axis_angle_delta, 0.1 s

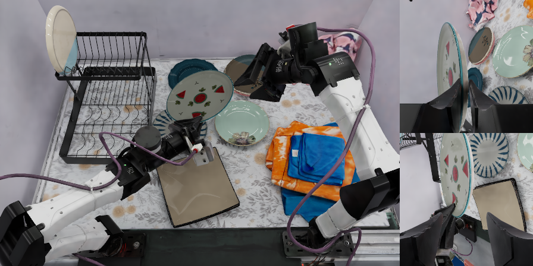R 328 -88 341, 47 61 -64, -8 -69 -72, 59. L 272 34 269, 60 -79 -9, -49 -28 -83, 9. Camera -185 18 964, 52 2 -86, 0 -100 -2

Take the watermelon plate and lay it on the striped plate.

right position: -0.2 0.0 -0.3; rotation: -0.29 0.94 -0.16 1.0; gripper: 6.0
left position: 0.1 0.1 0.0; rotation: 0.26 -0.94 0.22 0.9; gripper: 0.0
